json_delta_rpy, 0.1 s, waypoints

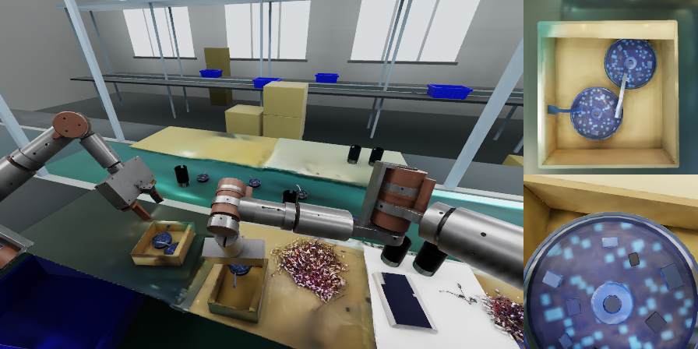R 539 61 82, 42 -3 -91, -5 -100 0, 66. L 653 337 189, -3 -42 -91, -100 6 0, 71. Base. Camera 146 0 618, 85 0 -52, 0 -100 0

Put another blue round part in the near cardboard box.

{"right": {"position": {"x": -0.5, "y": 1.1, "z": -16.7}, "rotation": {"roll": -0.1, "pitch": 0.2, "yaw": 1.0}, "grip": 0.91}, "left": {"position": {"x": -0.1, "y": -0.2, "z": 0.0}, "rotation": {"roll": -0.1, "pitch": -0.1, "yaw": 0.3}, "grip": 1.00}}
